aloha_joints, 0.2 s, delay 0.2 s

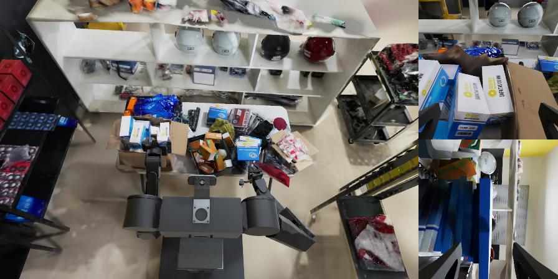R joints 5 39 34 -80 55 -30 5, 392 -273 174, 95 30 -6, 6 2 100, 51. L joints 3 -6 2 121 5 2 -53, 441 241 366, 94 3 -34, 3 -100 -2, 99. Camera -174 -9 1439, 50 -1 -87, 2 -100 2
[0.046, -0.111, 0.039, 2.106, 0.086, 0.034, -0.922, 0.99, 0.089, 0.683, 0.586, -1.403, 0.967, -0.517, 0.088, 0.51]

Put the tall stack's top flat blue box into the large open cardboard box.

[0.046, -0.111, 0.039, 2.106, 0.086, 0.034, -0.922, 0.99, 0.066, 0.672, 0.590, -1.391, 0.965, -0.505, 0.079, 0.51]
